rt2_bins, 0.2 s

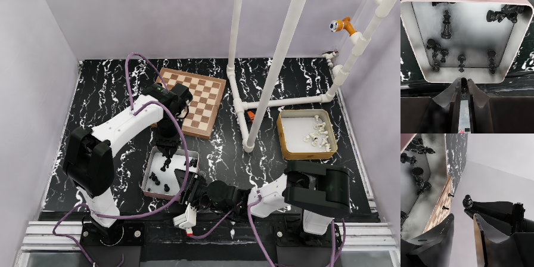R 157 96 124, 39 88 -26, -6 31 95, 24. L 231 129 130, 2 -1 -100, -12 -99 1, 7. Camera -188 22 969, 51 1 -86, 1 -100 -1

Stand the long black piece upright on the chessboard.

0 128 128 128 128 128 128 189 128 128 128 128 128 128 255
